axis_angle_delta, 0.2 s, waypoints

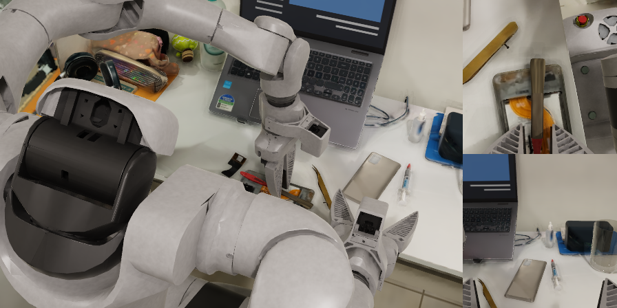R 360 -248 184, 94 3 -35, 2 -100 -1, 119. L 473 -45 23, -1 -5 -100, -98 18 0, 24. Camera -361 -288 1009, 64 27 -72, 39 -92 0

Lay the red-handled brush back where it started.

left position: 0.0 0.1 0.2; rotation: 0.23 0.38 0.89 0.1; gripper: 0.0
